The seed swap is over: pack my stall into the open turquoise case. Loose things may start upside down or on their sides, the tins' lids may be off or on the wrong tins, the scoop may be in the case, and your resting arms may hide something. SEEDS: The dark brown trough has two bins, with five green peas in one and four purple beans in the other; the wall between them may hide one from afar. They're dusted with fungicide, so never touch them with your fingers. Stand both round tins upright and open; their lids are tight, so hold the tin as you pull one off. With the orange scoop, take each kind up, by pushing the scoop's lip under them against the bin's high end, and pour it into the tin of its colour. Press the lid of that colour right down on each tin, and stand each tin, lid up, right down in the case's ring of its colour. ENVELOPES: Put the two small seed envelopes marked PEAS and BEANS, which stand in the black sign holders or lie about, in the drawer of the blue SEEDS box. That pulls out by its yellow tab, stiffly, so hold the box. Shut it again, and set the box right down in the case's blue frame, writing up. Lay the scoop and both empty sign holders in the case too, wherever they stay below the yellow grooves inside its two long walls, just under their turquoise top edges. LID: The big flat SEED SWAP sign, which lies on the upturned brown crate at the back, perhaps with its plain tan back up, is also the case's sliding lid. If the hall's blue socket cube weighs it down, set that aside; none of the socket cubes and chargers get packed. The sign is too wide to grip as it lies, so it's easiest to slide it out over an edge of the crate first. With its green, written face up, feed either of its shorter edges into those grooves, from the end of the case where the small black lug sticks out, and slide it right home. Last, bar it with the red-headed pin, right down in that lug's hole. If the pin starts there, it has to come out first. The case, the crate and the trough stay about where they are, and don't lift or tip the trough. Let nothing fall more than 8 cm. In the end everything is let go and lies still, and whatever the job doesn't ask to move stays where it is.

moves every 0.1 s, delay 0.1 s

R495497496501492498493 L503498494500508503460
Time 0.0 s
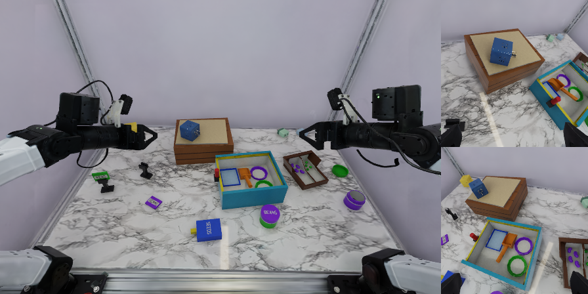C540 R562590365449548571586523546095 L442601375551547572586473457095

R491493493502483497493 L506496488501516506460
R480494489505476496495 L512498480503523508465
R471493486508471495500 L516497475507527508489
R461498481511469496500 L519505471508526507493
R455504478512469497500 L520512468508525506500
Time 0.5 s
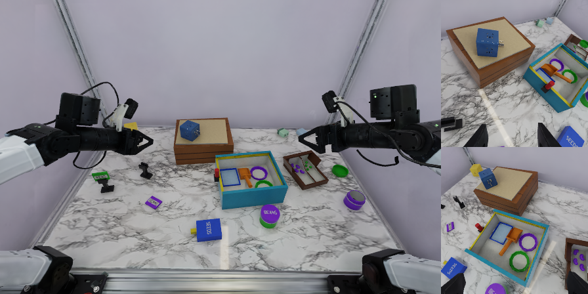C540 R558592363439550561577519562089 L445603370560551561578480440046

R457509480511473498500 L519517468507521504500
R459517482509477498500 L520521468506519503500
R461517485510480499500 L521520471507518502500
R460518485510480500500 L521519473508517501500
R470511490509485501500 L516509482508513500500
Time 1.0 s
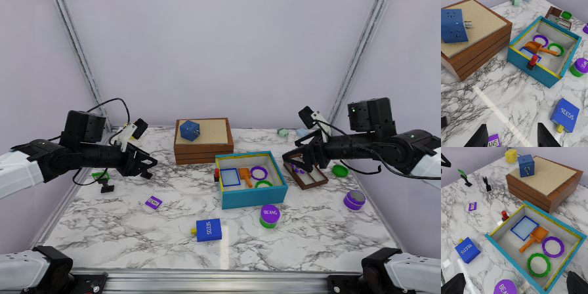C540 R544602355426550545558513581089 L450615358567555549566486426046

R471511491509486502500 L516508483508512499500
R470512491509486502500 L517509483508512499500
R464520487508484502500 L520516478508514499500
R470514490507487501500 L517512483507512499500
R471515490507487502500 L516512485507511499500
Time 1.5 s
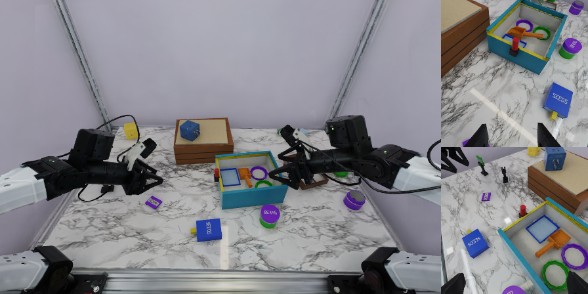C540 R535612350421551535545510589089 L455625350571557541556489418046

R471514490508487502500 L517511485508511499500
R468522487508485501500 L519518481508513499500
R473519489506487501500 L516514485507511499500
R474519489506488501500 L515514487507510499500
R473519489507487502500 L516515488507510499500
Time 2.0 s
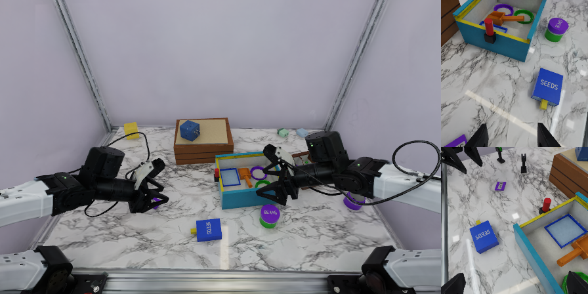C540 R527623346419552526535508593089 L459633343575557534546492411046

R469524486506485502500 L518523484506512501500
R474521488506487501500 L514521487505510501500
R474521488506487502500 L515521489506511501500
R474520487506485503500 L516521489507512500500
R471526485506484502500 L518526486506514501500
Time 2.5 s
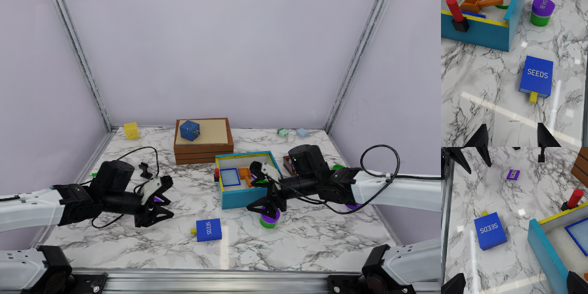C540 R520635342418555517523505597088 L464644336576560524534495406046

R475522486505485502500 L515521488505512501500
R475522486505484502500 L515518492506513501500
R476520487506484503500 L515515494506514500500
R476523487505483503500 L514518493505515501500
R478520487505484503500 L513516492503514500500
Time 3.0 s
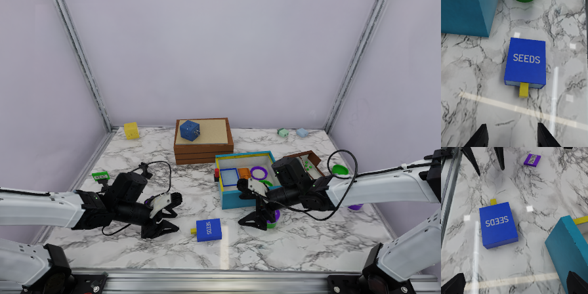C540 R513649338419559505510505599088 L467656333573566515522498403046

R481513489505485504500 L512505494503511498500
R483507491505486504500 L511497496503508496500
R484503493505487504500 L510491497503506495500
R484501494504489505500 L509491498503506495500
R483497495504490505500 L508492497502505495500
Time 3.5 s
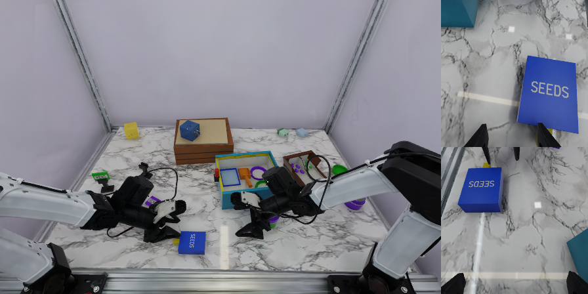C540 R512658336421561497500505600089 L468659332572568512517499401046

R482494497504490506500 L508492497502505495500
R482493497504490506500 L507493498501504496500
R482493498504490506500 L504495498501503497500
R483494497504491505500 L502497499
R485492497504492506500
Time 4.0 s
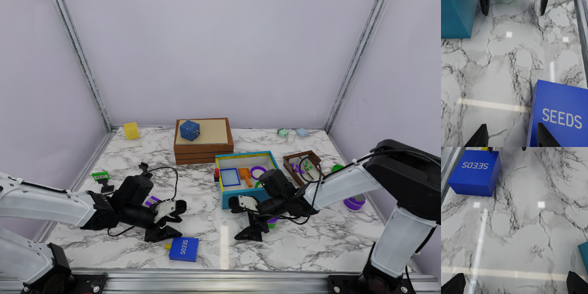C540 R510662335422562493495504600088 L470657331576564509512500401046

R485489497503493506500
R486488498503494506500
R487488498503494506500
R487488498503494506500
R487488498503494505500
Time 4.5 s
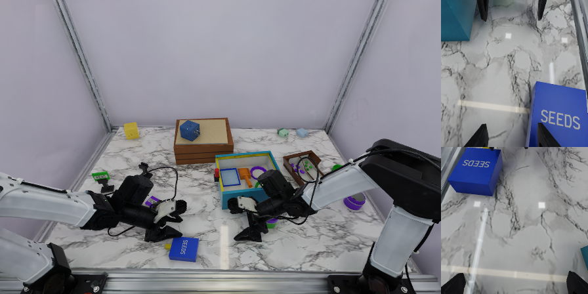C540 R510662335421561493493503600088 L470657331576564509512500401046

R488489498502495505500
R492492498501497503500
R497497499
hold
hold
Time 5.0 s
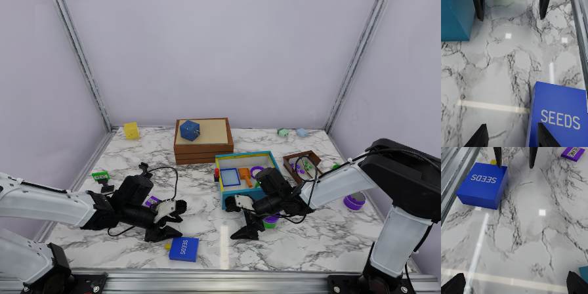C540 R507659335419558490489501599088 L470657331576564509512500401046

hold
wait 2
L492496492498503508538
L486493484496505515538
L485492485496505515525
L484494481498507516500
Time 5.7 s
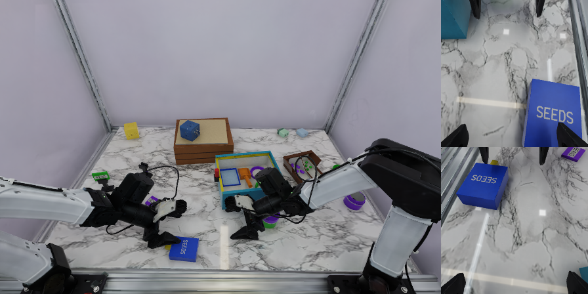C540 R506659335419558490489501599088 L469653329573568506508500400083

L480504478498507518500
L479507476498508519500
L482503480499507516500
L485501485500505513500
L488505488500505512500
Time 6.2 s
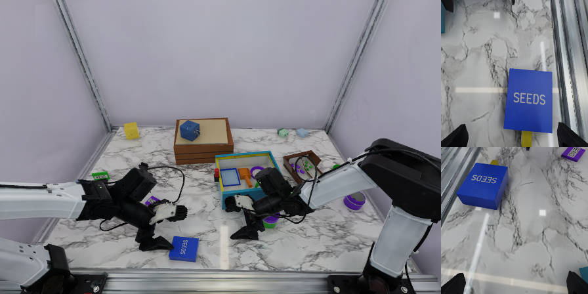C540 R506659335419558490489501599088 L466652323563578500499500400083

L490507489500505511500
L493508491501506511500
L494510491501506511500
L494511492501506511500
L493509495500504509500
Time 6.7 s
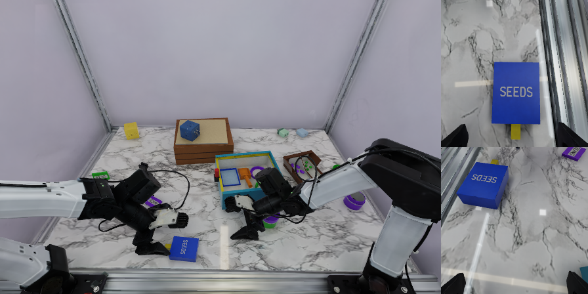C540 R507659335419558490489501599088 L465654319555584496491501400083

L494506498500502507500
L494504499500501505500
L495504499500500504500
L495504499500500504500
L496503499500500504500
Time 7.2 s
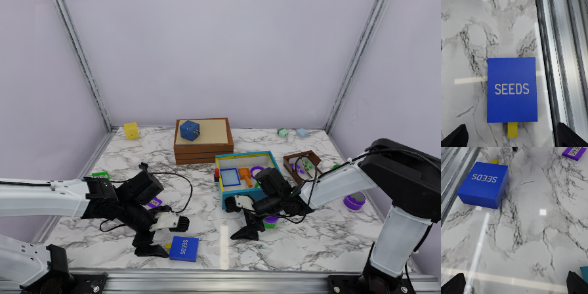C540 R507659335419558490489501599088 L464655319552585495490501400083

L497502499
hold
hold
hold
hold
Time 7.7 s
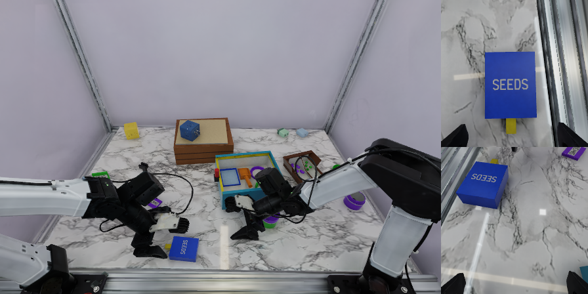C540 R507659335419558490489501599088 L463655318549587495490500400083

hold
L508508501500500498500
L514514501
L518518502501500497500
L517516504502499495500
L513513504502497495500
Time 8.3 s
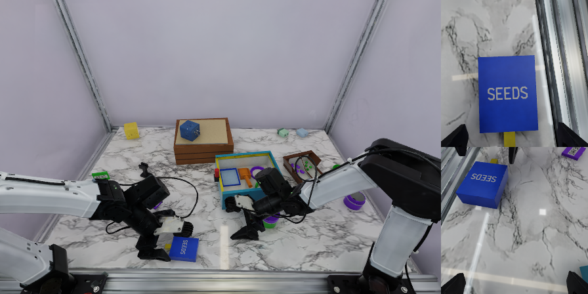C540 R507659335419558490489501599088 L467659318549587494487500401083

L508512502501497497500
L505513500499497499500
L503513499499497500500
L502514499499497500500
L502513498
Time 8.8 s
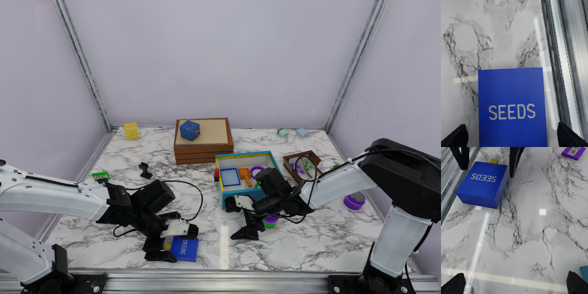C540 R507659335419558490489501599088 L469663318550587495488501401083

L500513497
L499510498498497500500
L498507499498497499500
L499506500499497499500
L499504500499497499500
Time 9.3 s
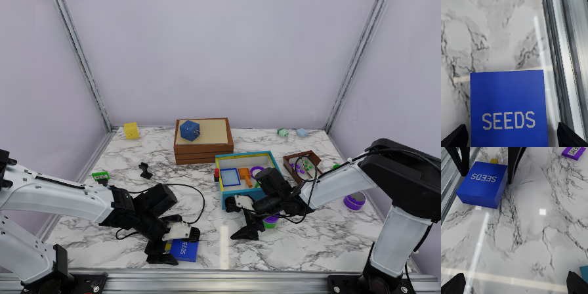C540 R507659335419558490489501599088 L470665318550587495488501401083

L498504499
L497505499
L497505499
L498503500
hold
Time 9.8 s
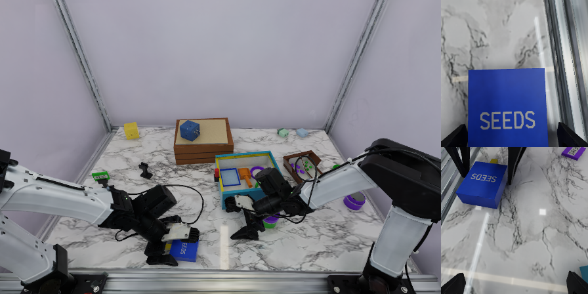C540 R507659335419558490489501599088 L469666318550587495490500401083

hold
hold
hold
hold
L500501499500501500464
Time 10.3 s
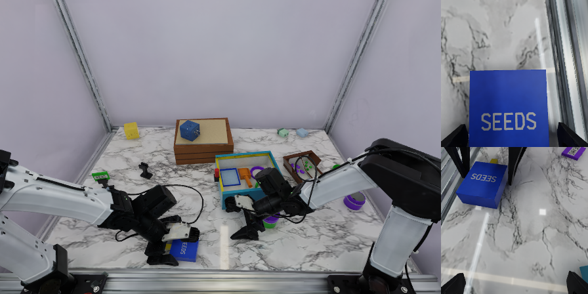C540 R507659335419558490489501599088 L470666318550586495490500400083

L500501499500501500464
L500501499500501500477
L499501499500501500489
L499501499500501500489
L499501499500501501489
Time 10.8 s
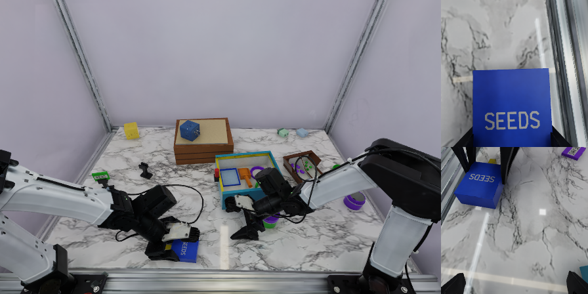C540 R507659335419558490489501599088 L470666318551586495490501400060

L496498497498500502490
L492495495497500504490
L491485495497501504490
L491475494497502504490
L497465510500504501490
L506455529503505497490
L512461545505505494490
L512471549505504493490
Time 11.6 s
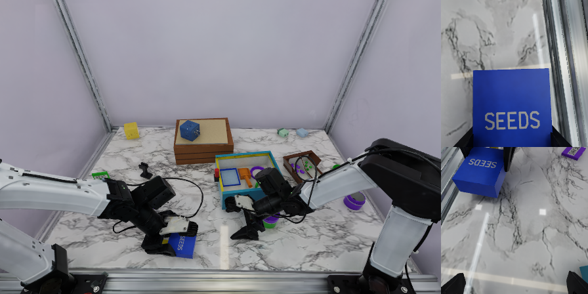C540 R507659335419558490489501599088 L470656326550587497489503401060

L509485541503505495490
L505492524501505497490
L507493521501506496490
L509494520502505495490
L509497522502504495490
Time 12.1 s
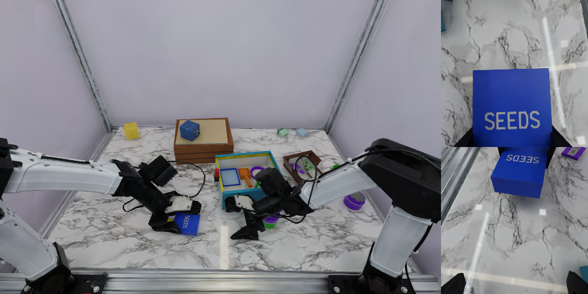C540 R507659335419558490489501599088 L470657335550587496486503401060

L509497522503503494490
L512493521504503493490
L514489521504503492490
L513489517504503493490
L511490514503502493490
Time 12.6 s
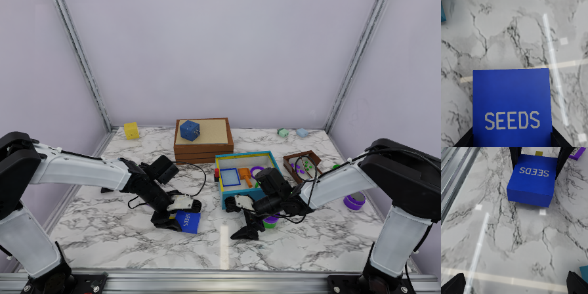C540 R507659335419558490489501599088 L470662339549587495485504401060

L509493510502501494490
L508495509501501495490
L507497507501501495490
L506495506501501496490
L506492506501501495490
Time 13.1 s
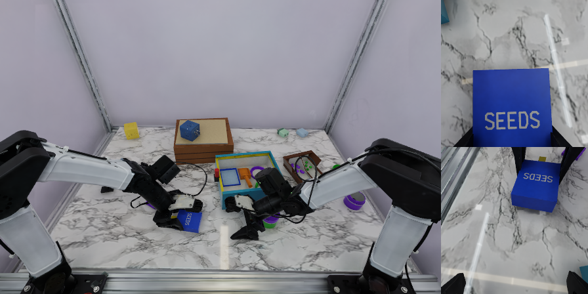C540 R507659335419558490489501599088 L471663340550587496484504401060

L505492505501501495490
L505492505500501496490
L504492505500500496490
L504493504500500497490
L504494503
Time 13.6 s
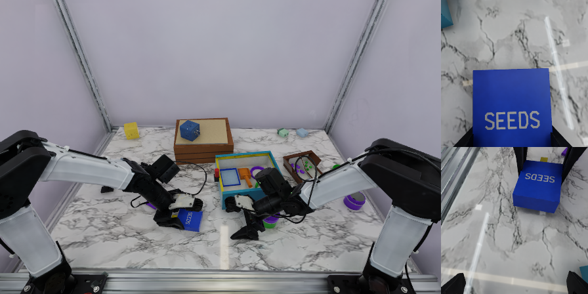C540 R507659335419558490489501599088 L471662341552586495484504401060

L504494503
L504494503
L503495504
L502496503
L501498501
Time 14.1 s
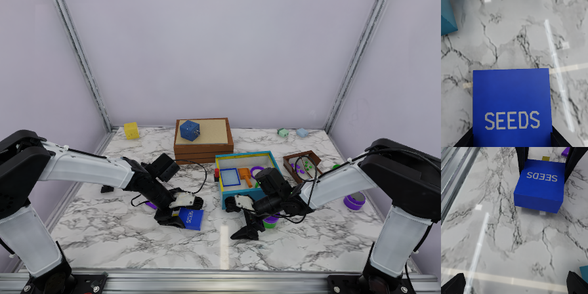C540 R507659335419558490489501599088 L472661341553585496484505401060

hold
hold
R491490492501503504500 L499502501
R482481485501507507500 L499505501499500501490
R474471478502511510500 L499507501
R469468475502512513500 L499511501498500502490
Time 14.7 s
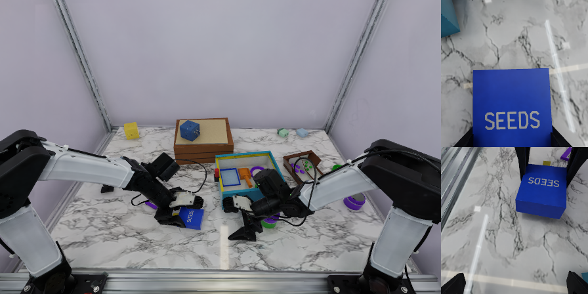C540 R503657331418556492491500600088 L472661342553585496484505401060

R466468479501514515500 L499515501497500503490
R468473487500515515500 L500515501496500503490
R475490506500516514500 L500511501497500502490
R481507524499517512500 L500506500
R489516530499515509500 L500503499
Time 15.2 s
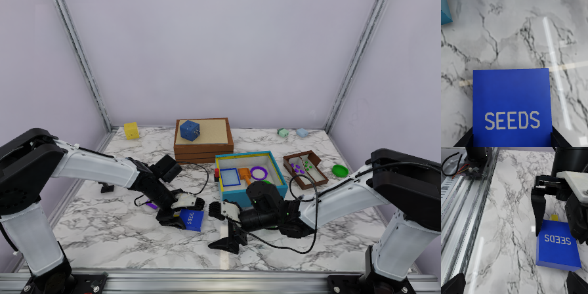C540 R490650325410544503502498600088 L472665342551586493484502401060

R498520533499513507483 L500503499
R502511537501511508483 L499503499
R505510541502510508489 L499503499
R504508530501507506500 L499503499499500501514
R500499516501503506500 L499503499500500501513
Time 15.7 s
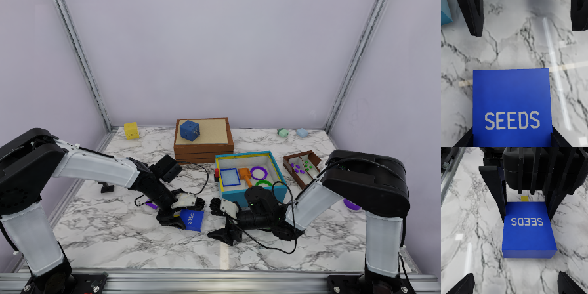C540 R493663339412544516518500598072 L472665342551586493484501401066

R495489505502500507500 L500502499500500501511
R493486500502499507500 L499502499
R495489500501499505500 L499502499
R495491499501499505500 L499502499
R496493499501499504500 L491494497501498500500
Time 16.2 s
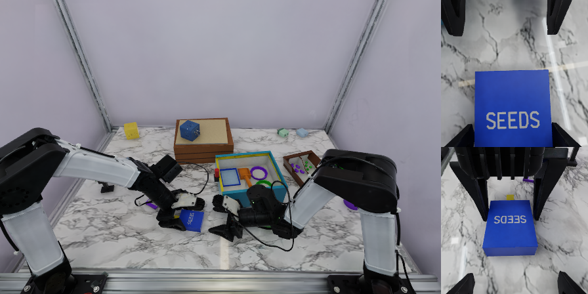C540 R492661340410541517518500598072 L472665342551586493484501401071

R497495499 L483485495502497499500
R499499499 L476472496502496499500
L470462497501495499500
R500503499 L472465497500496501500
R501502499 L473470495499491499500
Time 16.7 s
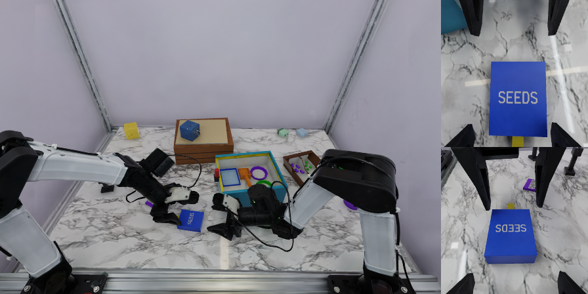C540 R491659340409537516517499598072 L467655344554584500489506401071

R501502499 L476470496500485497500
L473471496501481495500
L468479493499479495500
L466490492497480498500
L471499493496484500500
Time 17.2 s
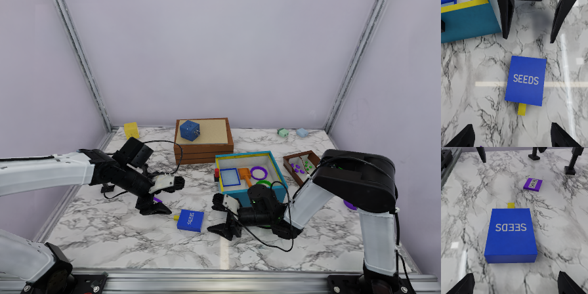C540 R491659340409537516517499598072 L459642345561578513506512401071

L475502494496486501500
L478503495497488501500
L478503495497488501500
L480503495498489501500
L482504495498490502500
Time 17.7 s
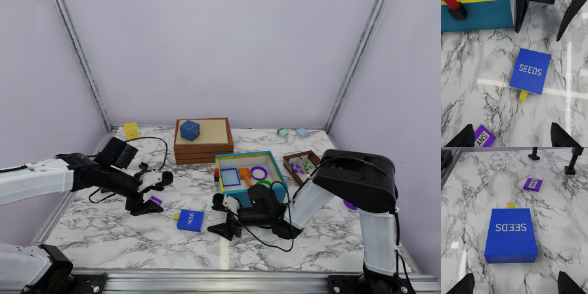C540 R491659340409537516517499598072 L454639344562576520518512402071

L482505495498490502500
L482506496498490502500
L483507497497491502500
L486508497497493502500
L488509496497494503500
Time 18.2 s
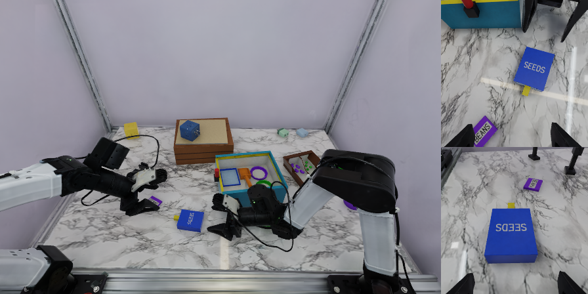C540 R491659340409537516517499598072 L451637344562574525524512404071

L490510495497495503500
L491510495497496503500
L491510495497496503500
L491510495497496503500
L492509496497496503500
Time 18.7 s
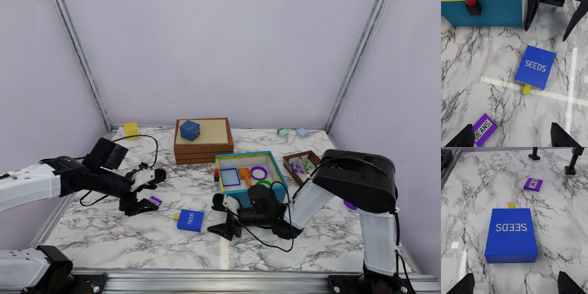C540 R491659340409538516517500598072 L450639343561576524525511404071

L494505498498497502500
L497502500
hold
hold
hold
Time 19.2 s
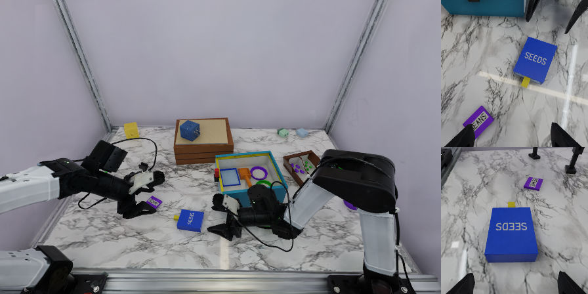C540 R491659340409538516517500598072 L449640343559577525528510404071

hold
R491504501500499499500
R484508501
R478510502499498499500
R477510504
R484506506
R487503506
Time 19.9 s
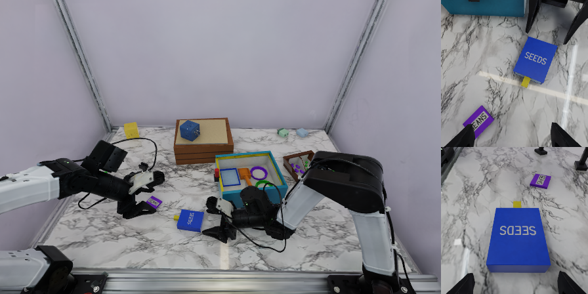C540 R486663339409540513515500599072 L449640343559577525528510404071

R487502506
R485502506
R485502506
R486503507
R487502507
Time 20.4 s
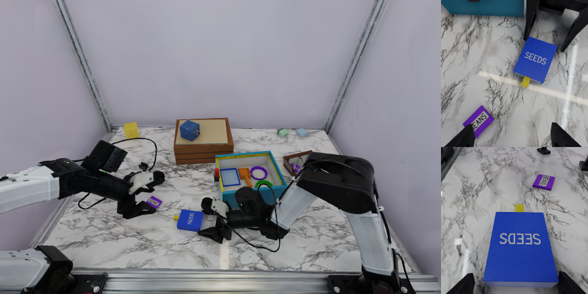C540 R483664339409540512513500599072 L449640343559577525528510404071

R489502507
R491501506
R493500506
R494499506
R495499506
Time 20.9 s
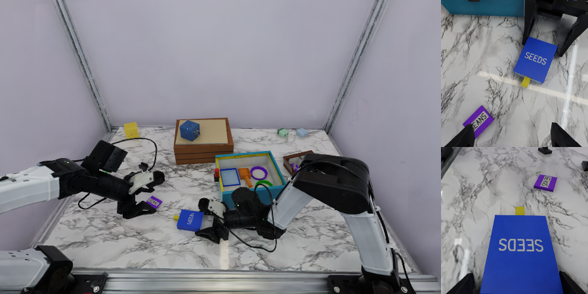C540 R481665339409540512513500599072 L449640343559577525528510404071

R495500506
R496500505
R498500504
R499499502
hold
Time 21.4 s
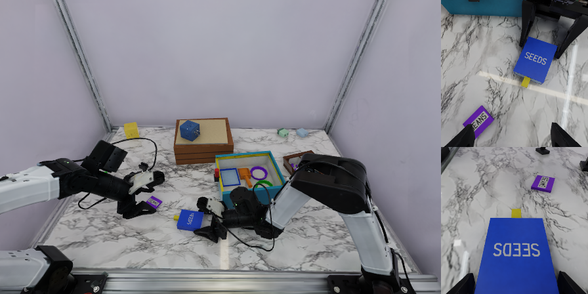C540 R480665340409539513515501599072 L449640343559577525528510404071

hold
hold
hold
R500499500501499501476
R500500500501499500476
R500500500501499500485
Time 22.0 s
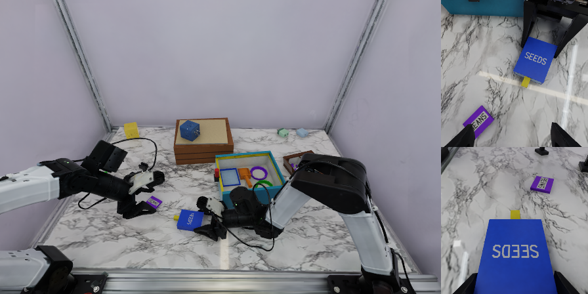C540 R480665341409539514515500599060 L449640343559577525528510404071

R500500500501500500489
R500500501501500500489
R500500500500500500489
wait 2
R501501500
R501502500
R501499500499500499490 L500501498500501500500
R502497499499500498490 L499503496499502501500
R502484500 L506499495498510502474
R501471502500501500490 L512494495497518504474
R513464497501504503490 L525499498497524505483
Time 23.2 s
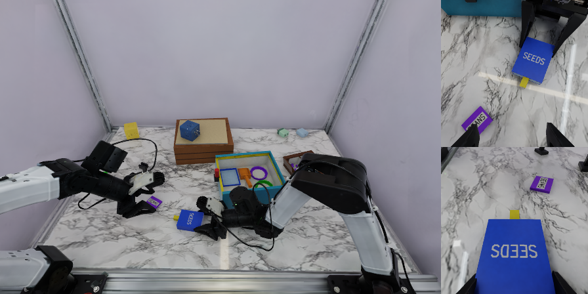C540 R480664340410541513515501599060 L449641342559578520522508403047

R523456494503508507490 L537502502499526504500
R522463493503507507490 L531504499500520502500
R523480490503507507490 L532512494499520502500
R520491490502507508490 L532514497500519501500
R523499488502507507490 L534514500500519501500
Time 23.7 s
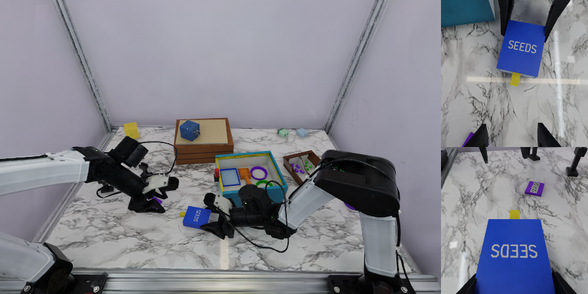C540 R489660337411540521522500597060 L459646342557582501497503400046

R516499492501505506490 L532517500500519501500
R506495497502503506490 L527514500500517500500
R501496500501502506490 L523512500501516500500
R502500498500501504490 L521510500501515500500
R502500497500501503490 L517505499501512499500
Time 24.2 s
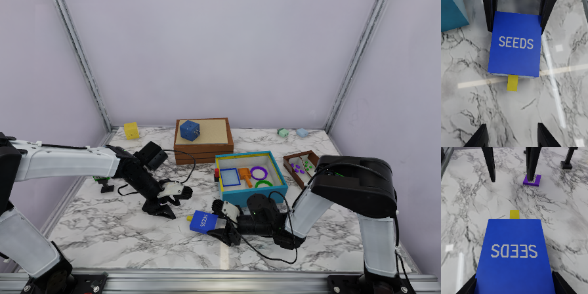C540 R491662336411538523525499597060 L465654342553584490482500402046

R502501497500501502490 L513500499501508498500
R502501497 L510496499501505498500
R502504497499500501490 L509495499501504498500
R502502497 L509496499501504499500
R501500497 L509496499501504499500
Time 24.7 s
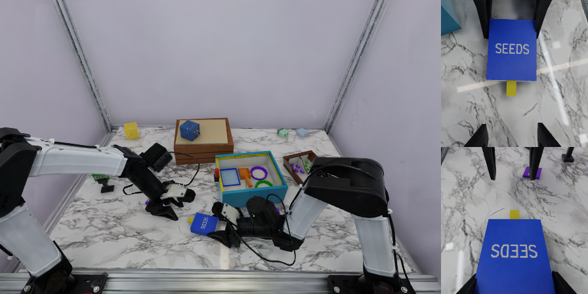C540 R492665336411540523525500597060 L467655342553584488478500403046

R501502498499500501490 L508497499500503499500
R501505498 L504499498
R501504498 L500501498
R501504498 L499501498
R502504498 L499501498
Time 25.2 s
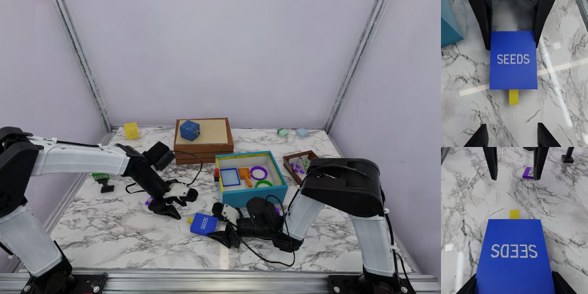C540 R492665336411538524525499597060 L469654342554583487475502403046

R502504498 L499501498
R502504498 L499501499
R502504498
R502504498
R502504498
